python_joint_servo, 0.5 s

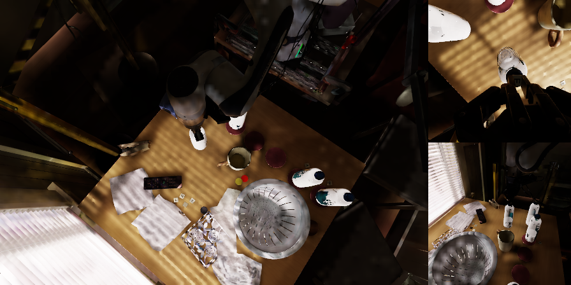R joints 10 14 -18 -127 5 140 26, 549 -75 224, 1 1 -100, 60 80 1, 18. Camera 707 116 1009, -19 -14 -97, -56 83 -1
arm.servo_j([0.177, 0.237, -0.319, -2.210, 0.095, 2.443, 0.454])
arm.gripper.move(0.018)

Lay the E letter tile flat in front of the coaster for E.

arm.servo_j([0.199, 0.173, -0.322, -2.209, 0.048, 2.365, 0.469])
arm.gripper.move(0.000)
